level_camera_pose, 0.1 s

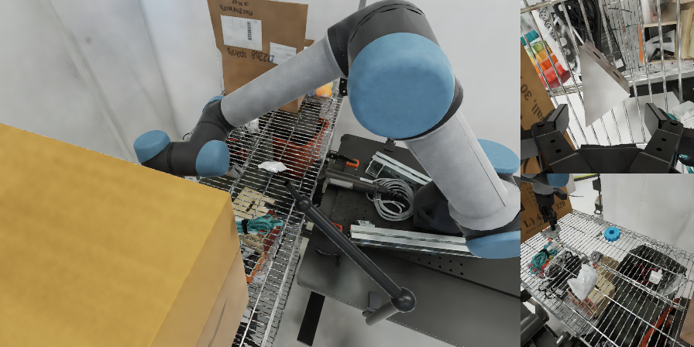R -197 698 382, 13 97 -19, 57 8 82, 73. Camera 770, -1 77 64, 100 1 0
R451675346513597481557508582073

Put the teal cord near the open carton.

R450672345512597481557509582073
